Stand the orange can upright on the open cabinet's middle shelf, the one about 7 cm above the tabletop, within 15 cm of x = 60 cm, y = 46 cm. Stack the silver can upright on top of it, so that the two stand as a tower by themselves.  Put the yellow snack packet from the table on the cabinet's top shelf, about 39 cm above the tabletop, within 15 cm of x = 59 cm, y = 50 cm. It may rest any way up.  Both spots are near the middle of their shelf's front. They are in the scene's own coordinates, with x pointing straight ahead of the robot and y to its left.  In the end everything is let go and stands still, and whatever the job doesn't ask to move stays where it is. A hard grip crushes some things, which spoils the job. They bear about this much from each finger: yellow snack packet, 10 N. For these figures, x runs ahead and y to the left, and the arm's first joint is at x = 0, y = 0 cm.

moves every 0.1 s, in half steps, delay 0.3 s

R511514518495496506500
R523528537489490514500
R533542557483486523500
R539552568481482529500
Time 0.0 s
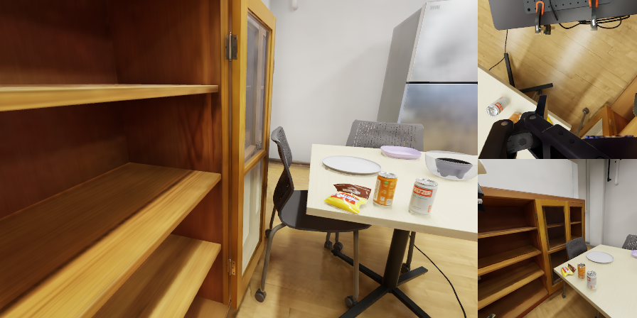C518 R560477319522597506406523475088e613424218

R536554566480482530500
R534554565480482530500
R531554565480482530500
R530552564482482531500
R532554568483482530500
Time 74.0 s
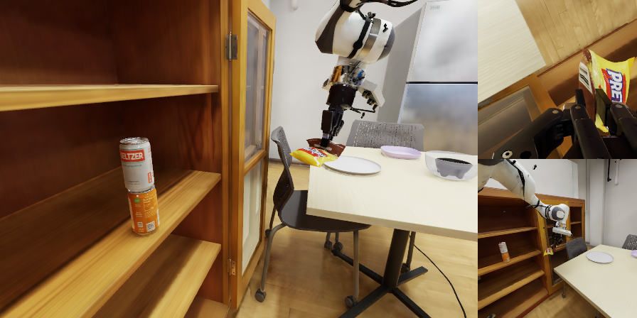C518 R561542417472594480439467428017e584440317

R390414399496534512500
R388418400493534512500
R398428405493532512500
R412438413493528512500
R424448421494526511500
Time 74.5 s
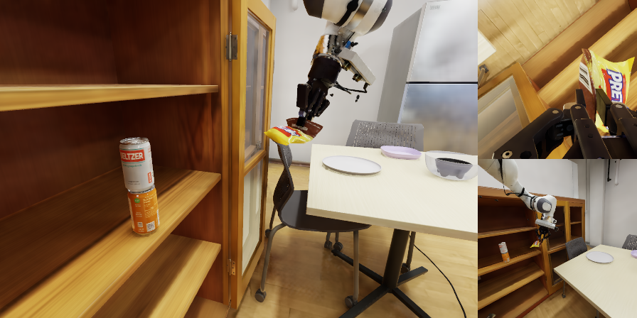C518 R537523403464592486427463442017e584427301

R451464439494520508500
R451466442494520508500
R447462441494520508500
R436456438494522511500
R449464445496518509500
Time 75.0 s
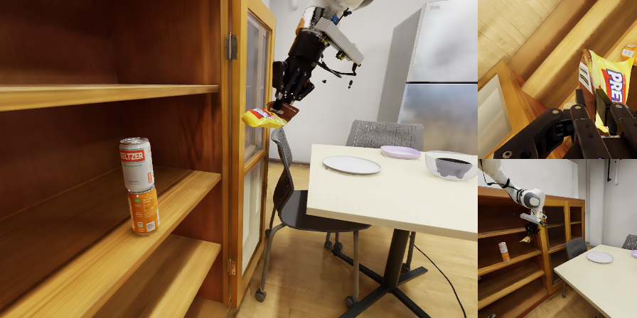C518 R522514394459591488422459453017e585421291

R435454433494520511500
R423444423495524514500
R406430411495528516500
R396420401496528519500
R399416398495528521500
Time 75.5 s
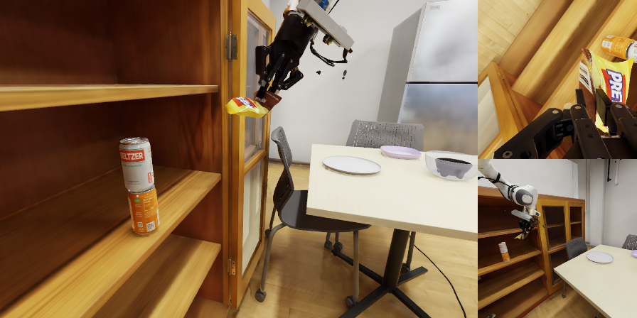C518 R512507388456589491419456461017e586419286

R404418397496528522500
R416434411496524519500
R425448423497520518500
R435462437497516515500
R432476450496514512500
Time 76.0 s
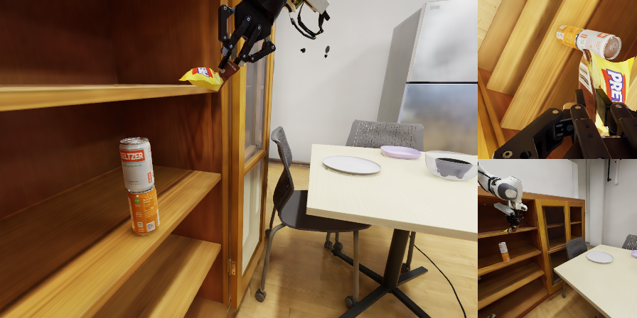C518 R490491375447585498419448473017e589415277

R425486460496512509500
R429492468496510509500
R421498479495508506500
R412504492496506505500
R421506499495504504500
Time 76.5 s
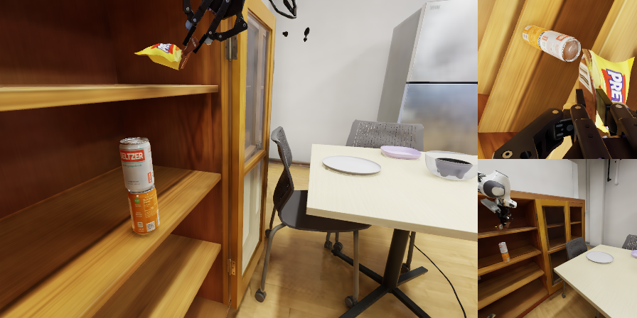C518 R475483366441581503421443478017e589415273

R414512506496504502500
R414514509
R420512508
R430520508
R442524507
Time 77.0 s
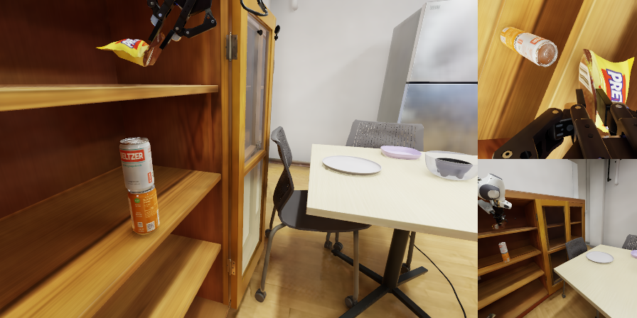C518 R461483363439580503422441480017e583416276

R454526508
R462524507
R474520505
R483520503
R492522501
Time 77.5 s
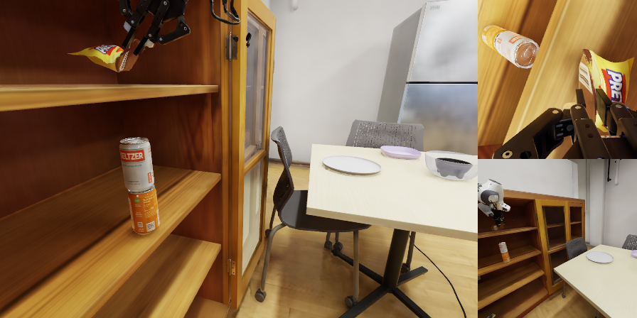C518 R450485364439579503422441481017e575420280

R496524499
R497526498
R497526498
R498522496
R499516494
